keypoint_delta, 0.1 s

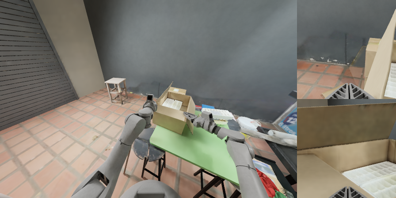R 324 487 584, -48 16 86, 87 0 49, 0. L 37 398 638, 16 30 94, 99 0 -16, 0. Base. Camera 665, 0 50 86, 100 0 0

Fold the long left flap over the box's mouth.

R502503499500502500500502500 L503503498507501498508501499 B500500500
